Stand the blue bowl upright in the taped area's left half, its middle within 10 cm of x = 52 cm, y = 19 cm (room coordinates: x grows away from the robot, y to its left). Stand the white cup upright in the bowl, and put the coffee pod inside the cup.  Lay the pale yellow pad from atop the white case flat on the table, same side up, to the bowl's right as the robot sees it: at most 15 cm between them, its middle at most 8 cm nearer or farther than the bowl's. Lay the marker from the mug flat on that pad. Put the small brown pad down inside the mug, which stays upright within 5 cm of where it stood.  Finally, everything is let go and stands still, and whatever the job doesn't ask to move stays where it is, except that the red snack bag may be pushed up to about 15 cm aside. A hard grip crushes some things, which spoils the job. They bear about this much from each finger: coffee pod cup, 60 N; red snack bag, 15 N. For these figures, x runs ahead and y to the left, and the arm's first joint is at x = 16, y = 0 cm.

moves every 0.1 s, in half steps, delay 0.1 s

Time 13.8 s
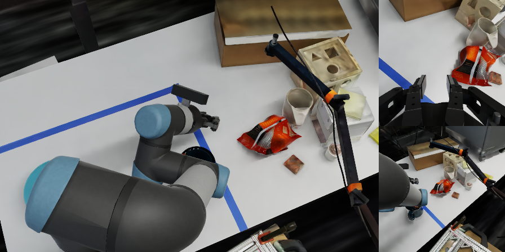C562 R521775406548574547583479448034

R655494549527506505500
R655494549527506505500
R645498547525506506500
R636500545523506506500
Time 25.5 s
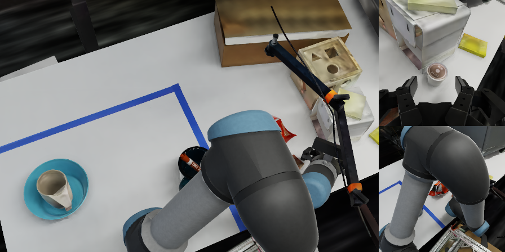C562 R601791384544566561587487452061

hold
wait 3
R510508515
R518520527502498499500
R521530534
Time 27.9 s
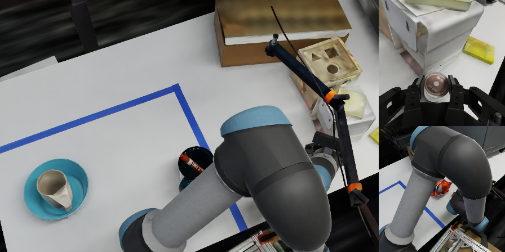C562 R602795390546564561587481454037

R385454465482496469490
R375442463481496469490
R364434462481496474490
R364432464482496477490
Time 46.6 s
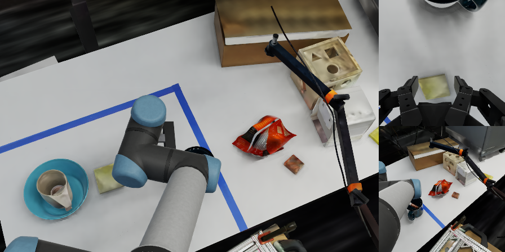C562 R468784373481598500506501400057

R645442501501548511478
R639444501501546511491
R619456502503538510492
R606466502503534510500
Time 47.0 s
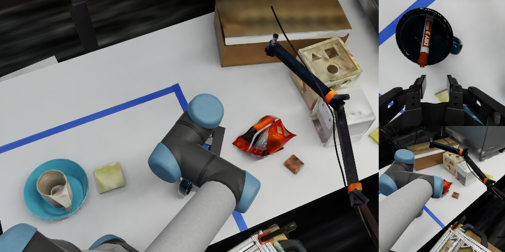C562 R494774373475597507476501403034

R577486503502526508500
R562498503501522506500
R531516505502514504500
R513526505501508502500
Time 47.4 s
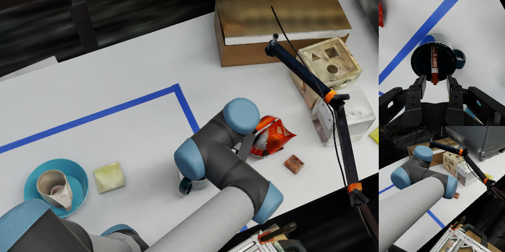C562 R508772373472595513459500409034

R500520504
R501510502
hold
hold
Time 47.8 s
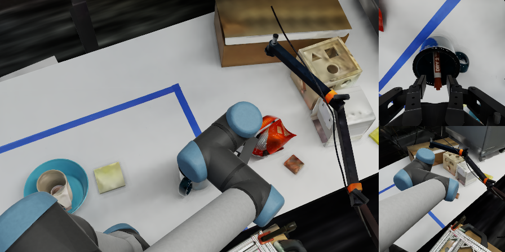C562 R508774374472595513458500409034

R496518502500494500500
R492534506500488500500
R486554509498484501500
R484562508498486501500
R483562506498492501500
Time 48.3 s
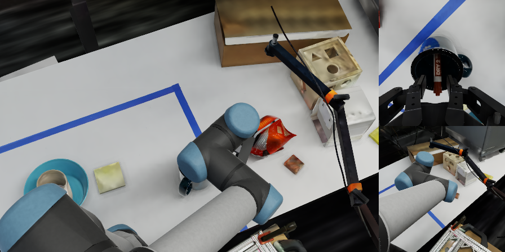C562 R506782375471595510466500406034

R482554504
R486540503
R489532501
R496518500
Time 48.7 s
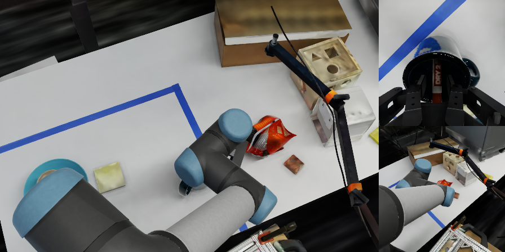C562 R504790376471595510467500406034

R497508499
R497500499500500500466
R497500499500500500466
R498500501500500500468
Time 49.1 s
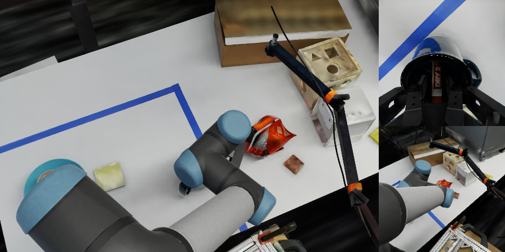C562 R504791376471595510467500406017

R500500500500500500484
R500500500500500500484
R499500498500500500484
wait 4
R498476501
R496454502
R495422503
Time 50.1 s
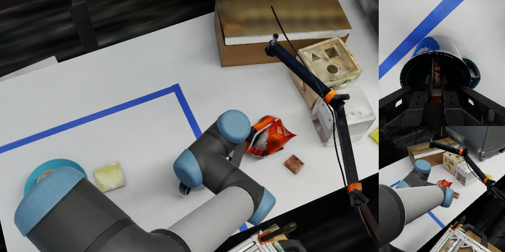C562 R503788376471595510467500406016

R495410504
R491414504506490499490
R486430503510482497490
R471456501516462497490
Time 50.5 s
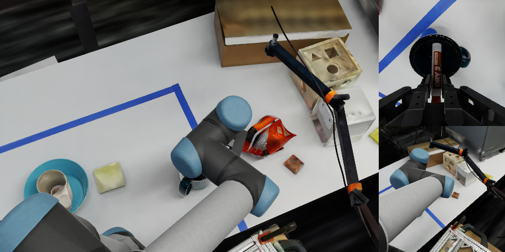C562 R502775376471595510470501405016

R461470501522448494490
R450486502527434491490
R446494499529432490490
R444502499529430490490
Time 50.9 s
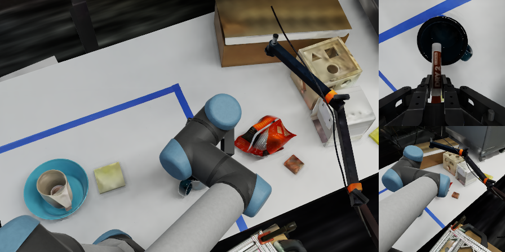C562 R493770376470595514509517402016

R445506498529430490490
R444510499529430490490
R445512496529432490490
R445514496528432489490
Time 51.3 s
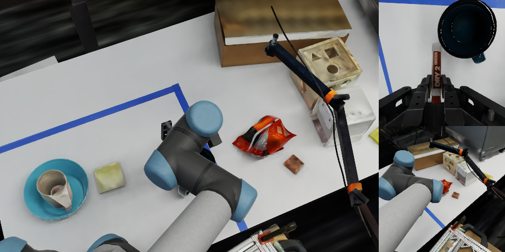C562 R483772375469593517551532420016

R445514496530432488490
R445514498531430487490
R445514496531432487490
R445514496531432487490
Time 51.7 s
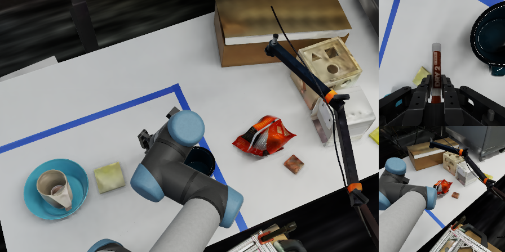C562 R473775374468592521581538456016

R444516494530432488490
R445516496531432487490
R446516495531432485490
R446518495532434484490
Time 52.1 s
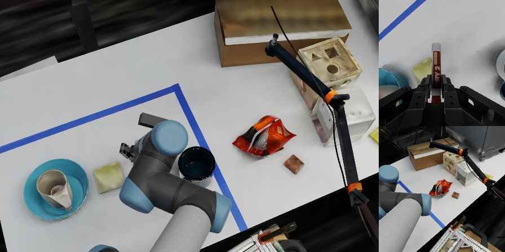C562 R464777373466591524593536496016

R446518493532434484490
R446522493532434484490
R446524493532434484490
R447530492531436482490
